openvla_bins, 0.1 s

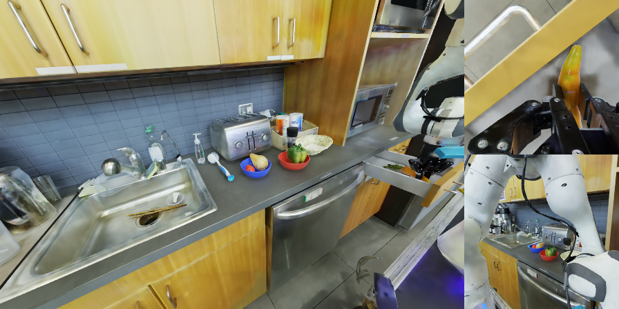R 874 104 669, 12 90 42, -96 0 28, 20. Camera 538, -11 -90 -43

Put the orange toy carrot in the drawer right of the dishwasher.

128 128 128 128 128 128 0
